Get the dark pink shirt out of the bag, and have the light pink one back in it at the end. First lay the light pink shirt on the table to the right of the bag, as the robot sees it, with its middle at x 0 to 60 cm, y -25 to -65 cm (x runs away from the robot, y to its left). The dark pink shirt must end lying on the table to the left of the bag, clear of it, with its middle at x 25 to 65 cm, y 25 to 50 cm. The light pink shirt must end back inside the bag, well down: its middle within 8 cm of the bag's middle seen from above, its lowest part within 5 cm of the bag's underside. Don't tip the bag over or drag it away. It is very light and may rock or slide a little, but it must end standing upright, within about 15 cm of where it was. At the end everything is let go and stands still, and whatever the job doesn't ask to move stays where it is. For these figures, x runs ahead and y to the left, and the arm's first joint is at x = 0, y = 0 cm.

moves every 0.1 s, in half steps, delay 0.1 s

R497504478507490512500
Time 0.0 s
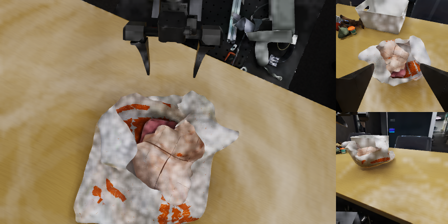C571 R504692334496564424400502506087

R492508456515480523500
R489512438520470533500
R489512432522466535500
R487514431524464533500
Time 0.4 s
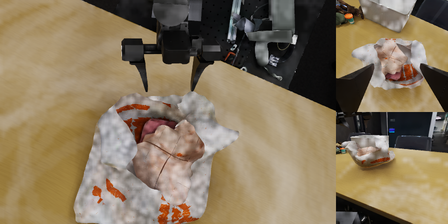C571 R503694325496571430401486491087

R487514431524462533500
R487518431524462531500
R488522430523460529500
R491544434527464523500
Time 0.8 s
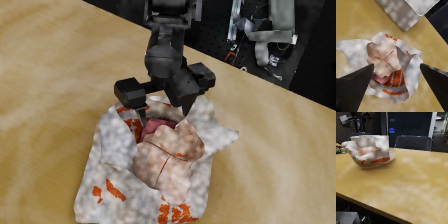C571 R500698311497581442413469461087

R491566440533468516500
R496576462528482507500
R501572482522494501500
R502542492512500499500
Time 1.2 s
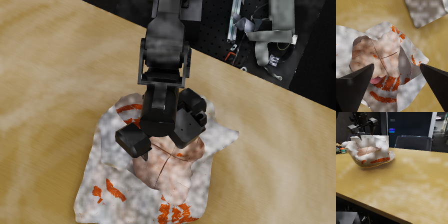C571 R499711301498591459425472440087

R500514496
hold
hold
hold
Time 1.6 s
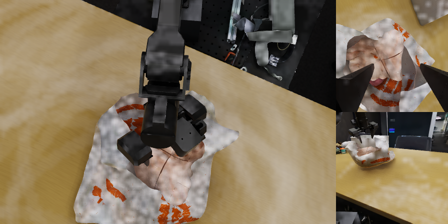C571 R500715301499593462425474439087

hold
R496520498504500500500
R494544494508498500500
R492564492512498499500
R490570493514496499500
R490570493514496499500
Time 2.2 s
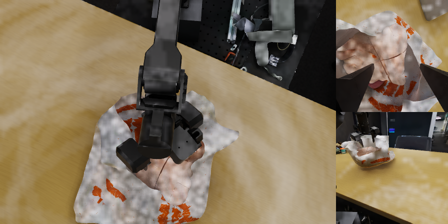C571 R498724300499595468425478438087

R490570493514496499500
R494560492512498499500
R494550494510498499500
R496528496504498500494
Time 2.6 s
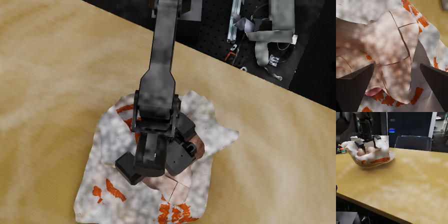C571 R496735298500597475426484434087

R498516500504500500494
R498514504504500500488
R498512502502500502488
R498514504504500500488
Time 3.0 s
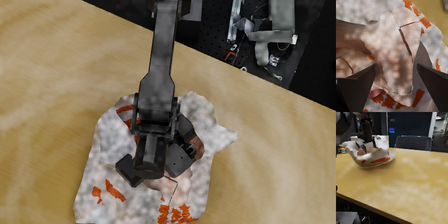C571 R497736298501597475427484434069

R496512502504500500488
R498510502504500500488
R496510502502500502488
R498510502502502500488
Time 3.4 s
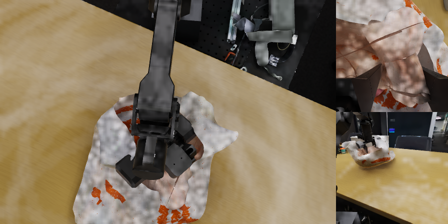C571 R497736298501597476427484434055

R498510502502502500488
R498510502502500502488
R498512504504500500488
R498510504504500500488
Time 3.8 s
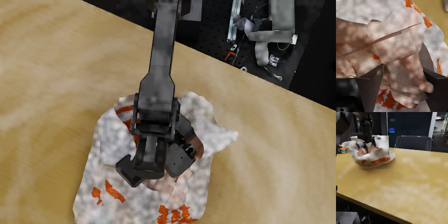C571 R497737298501597475427484434050

R498508502502500500494
R498510502502500500494
R498510502504500500494
R498510502504500500504
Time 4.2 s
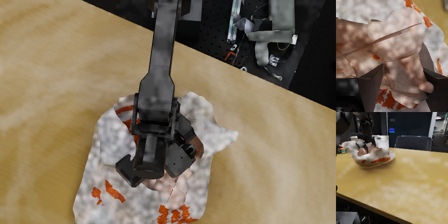C571 R497737298501597475427484434049

R498510502
R498510502
R498510502
R498510502
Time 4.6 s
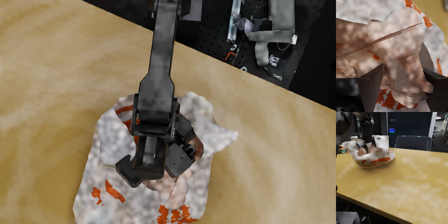C571 R497737298501597476427484434049

R496508502
R498510502
R498512502
R498510504
R498510504
R498490502500502502500
R498470502496502502500
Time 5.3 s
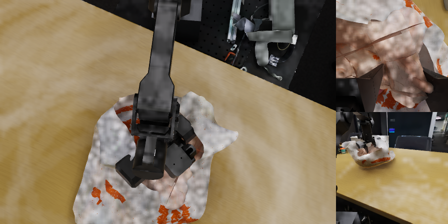C571 R497737298501597476427484434049

R493458514
R489454525496500500500
R484452533
R482454539498500502500
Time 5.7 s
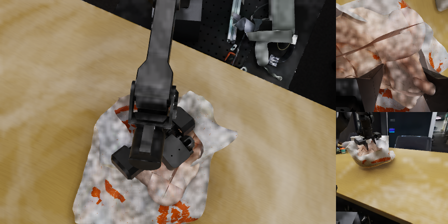C571 R494729301500597474426482435049

R486442535496500502500
R491430528494500502500
R495412518482500503500
R499400510470500506500
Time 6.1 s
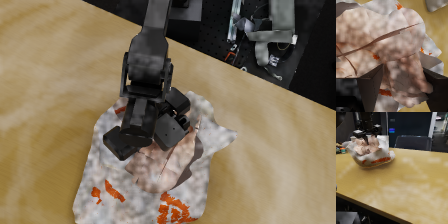C571 R492716307498595470427478436049

R496402504468500506500
R498406502468500506500
R498446502482500503500
R500482502
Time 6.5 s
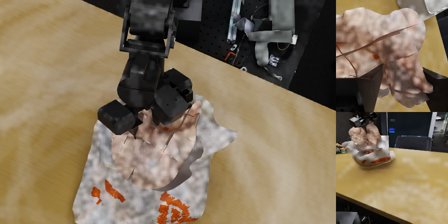C571 R491698308495587451428463442049

hold
hold
hold
hold
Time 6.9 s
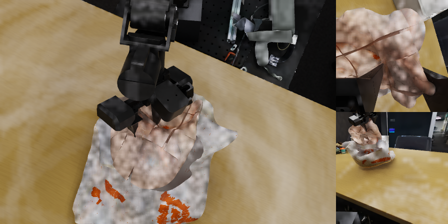C571 R491696308495586450428462442049

hold
hold
hold
hold
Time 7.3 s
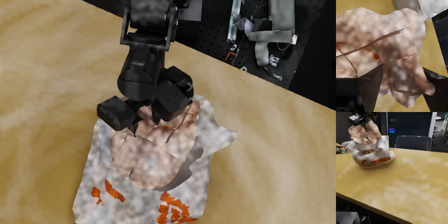C571 R491697308495586450428462442049

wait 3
R492478504492500502500
R486454507484500505500
R465424522476508505500
R450408535472514507500
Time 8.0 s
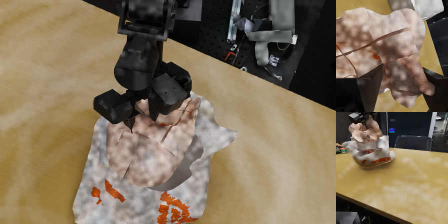C571 R489691309493583444428457445049

R421432556480530501500
R401462571490542495500
R390488578497550488500
R390496580499552486500
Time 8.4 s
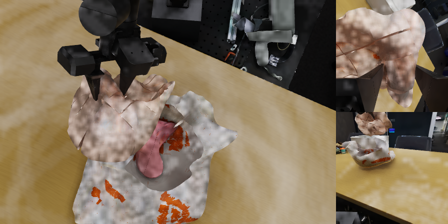C571 R472679320480576438418452468049

R390506578501552486500
R390514578503552486500
R391534568505552486500
R393550559507552486500
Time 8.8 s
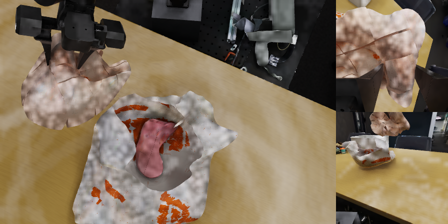C571 R450681336467580449408461499049

R400574547511546483500
R406586537513542481500
R417602522515538481500
R426610510517534481500
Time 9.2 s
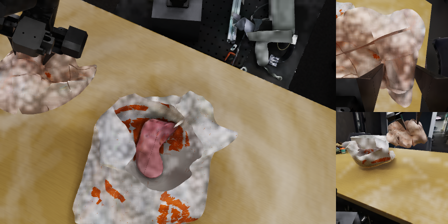C571 R430697345464587468408471526049

R432614507517532481500
R434612505517530481500
R450596510515524483500
R465580512513520485500
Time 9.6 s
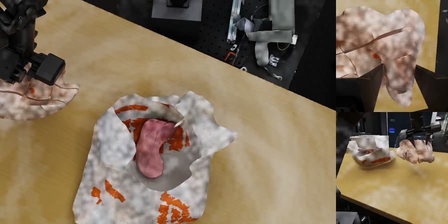C571 R417720347471595486412479542049

R489562521513512485500
R505554528513506485500
R513544529511502485500
R513540527511500487500
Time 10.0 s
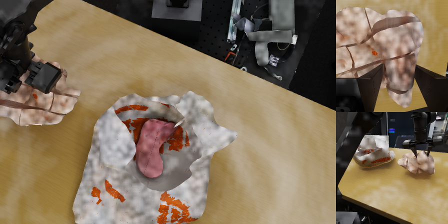C571 R416733351480598497413484547049

R507522516506500494500
R502510506
hold
hold
